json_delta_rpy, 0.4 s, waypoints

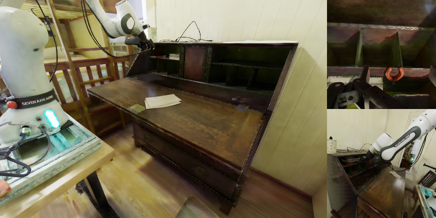R 731 95 193, 63 2 -78, -2 100 1, 88. Camera -74 -659 282, 69 54 -47, 61 -79 -2

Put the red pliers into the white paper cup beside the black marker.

{"arm": {"position": {"x": 20.1, "y": 6.2, "z": 2.0}, "rotation": {"roll": -0.6, "pitch": -3.0, "yaw": 0.5}}}
